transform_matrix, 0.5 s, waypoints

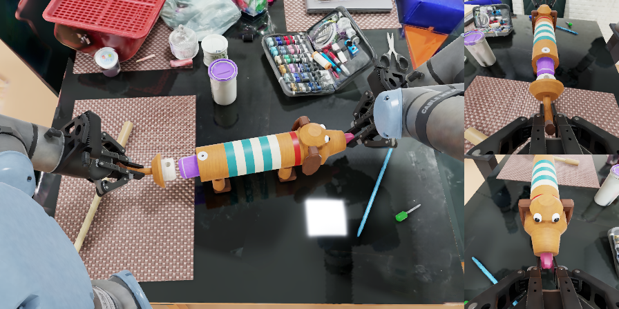R 461 -235 76, -10 57 -82, 98 19 0, 20. L 377 206 91, 13 -67 -73, -98 -18 0, 15. Camera 1 -7 854, 48 3 -88, 1 -100 -2
right matrix: -0.153 0.983 -0.105 0.461 0.803 0.185 0.566 -0.235 0.576 0.002 -0.818 0.076; gripper: 0.020
left matrix: 0.136 -0.983 0.125 0.377 -0.718 -0.185 -0.671 0.206 0.683 0.001 -0.730 0.091; gripper: 0.015

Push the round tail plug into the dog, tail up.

right matrix: -0.153 0.983 -0.105 0.461 0.804 0.185 0.565 -0.235 0.575 0.002 -0.818 0.076; gripper: 0.000
left matrix: 0.134 -0.982 0.136 0.379 -0.696 -0.191 -0.692 0.195 0.705 -0.002 -0.709 0.087; gripper: 0.000
